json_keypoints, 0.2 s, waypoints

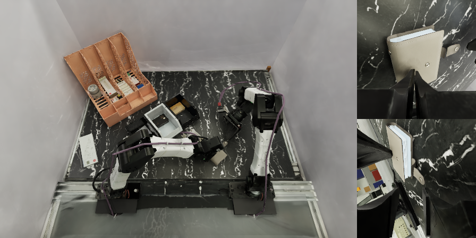R 258 -228 47, -50 66 -56, 39 -40 -83, 36. L 172 -136 38, 46 -25 -85, 55 -68 49, 0. Camera -182 10 962, 51 1 -86, 0 -100 -2
{"right": {"points": [317.6, -307.3, 113.7, 246.6, -216.5, 70.1, 268.8, -239.1, 23.4]}, "left": {"points": [117.3, -105.9, 140.5, 177.7, -142.5, 43.0, 166.8, -128.9, 33.1]}}

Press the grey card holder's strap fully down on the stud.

{"right": {"points": [313.5, -301.1, 95.4, 238.6, -212.6, 53.3, 261.6, -235.0, 5.0]}, "left": {"points": [118.9, -104.7, 135.9, 179.8, -139.1, 37.9, 168.7, -125.5, 28.3]}}
